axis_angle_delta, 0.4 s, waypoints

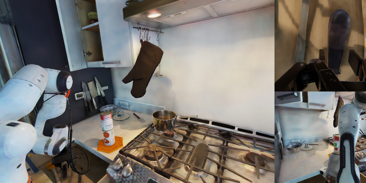R 275 368 -145, -2 22 -97, -91 41 12, 41. Camera 0 -563 563, 76 61 -25, 61 -79 -8

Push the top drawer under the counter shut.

position: -7.3 1.4 13.3; rotation: -0.71 0.66 -0.25 16.7; gripper: 2.2
